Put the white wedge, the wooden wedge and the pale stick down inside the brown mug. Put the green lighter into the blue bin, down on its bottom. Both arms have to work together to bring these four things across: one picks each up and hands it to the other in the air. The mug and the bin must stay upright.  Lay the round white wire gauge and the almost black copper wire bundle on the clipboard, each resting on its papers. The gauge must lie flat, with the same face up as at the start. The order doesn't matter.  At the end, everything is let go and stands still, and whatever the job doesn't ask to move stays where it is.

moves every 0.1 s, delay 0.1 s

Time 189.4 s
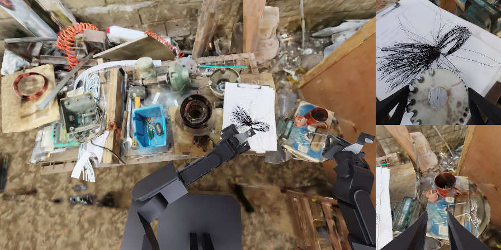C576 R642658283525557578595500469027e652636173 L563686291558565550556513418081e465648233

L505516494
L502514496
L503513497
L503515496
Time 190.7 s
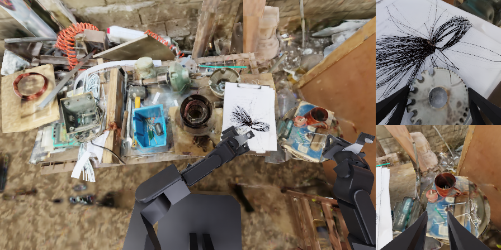C576 R642658283525557578595500469027e652636173 L564691290558565549555513418081e467650232

hold
hold
hold
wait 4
L500500500500500500516
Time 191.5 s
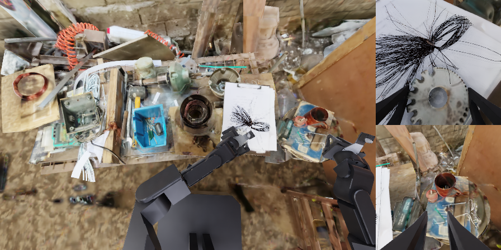C576 R642658283525557578595500469027e652636173 L564692290558565549555513418081e467651232

L500500500500500500516
L500500500500500500515
hold
hold
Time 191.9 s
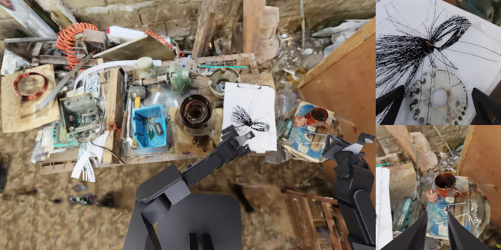C576 R642658283525557578595500469027e652636173 L564692289558565549555513418096e467651232

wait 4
L496487498
L493474495
L494460493
L488459495
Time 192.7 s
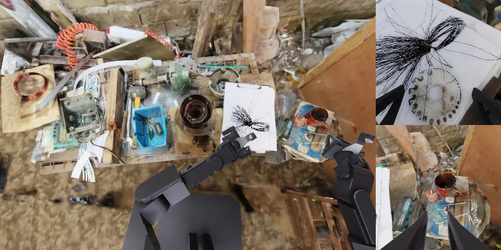C576 R642658283525557578595500469027e652636173 L564689286557567548554513417096e465650232

L478455491
L471450485502501498500
L467449480503501497500
L467450479503501497500e463499490
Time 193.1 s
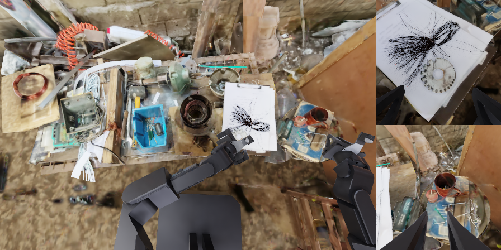C576 R642658283525557578595500469027e652636173 L554676281556568547555512417096e455649231

L482466485502501497500e479501492
L496483494502500496500
L499498498
hold
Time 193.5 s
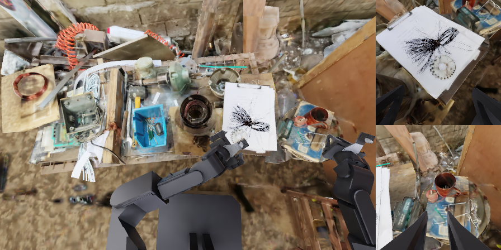C576 R642658283525557578595500469027e652636173 L547665277558566549555513418096e447649229

L498499501
L498499501
hold
hold
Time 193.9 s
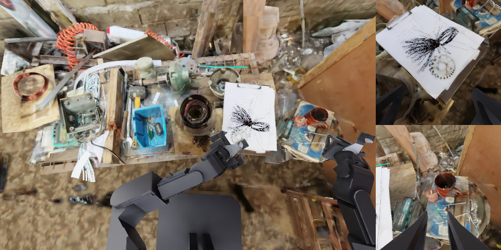C576 R642658283525557578595500469027e652636173 L548665277558566549555513418096e447649229

hold
hold
hold
hold
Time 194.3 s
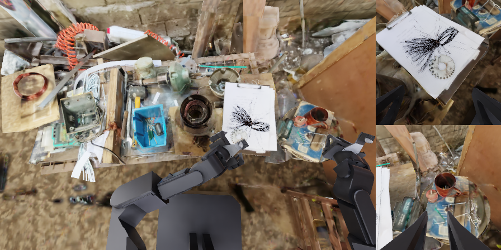C576 R642658283525557578595500469027e652636173 L548665277558566549555513418096e447649229

hold
hold
hold
hold
